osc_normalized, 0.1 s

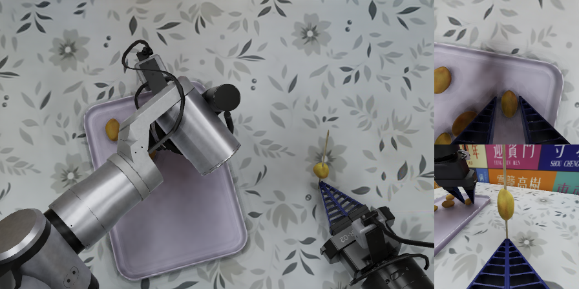R 349 -149 52, 85 49 -19, 50 -87 0, 2. L 475 91 16, 33 16 -93, 42 -91 0, 34. Camera 134 28 1151, 26 -1 -97, -3 -100 0

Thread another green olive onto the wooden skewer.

[0.000, 0.000, 0.000, 0.000, 0.000, 0.000, 1.00, 0.009, -0.005, 0.014, -0.005, -0.003, -0.001, 0.31]
